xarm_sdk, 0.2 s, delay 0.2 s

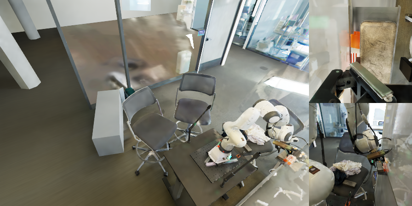R 469 -292 144, 4 -37 -93, -7 92 -37, 67. Camera -1005 -416 1484, 33 67 -66, 90 -44 0
arm.set_servo_cartesian([469.4, -292.1, 144.1, -158.0, 0.8, -175.1])
arm.set_gripper_position(645)

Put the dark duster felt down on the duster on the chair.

arm.set_servo_cartesian([466.9, -293.8, 142.1, -158.5, 0.1, -175.6])
arm.set_gripper_position(93)
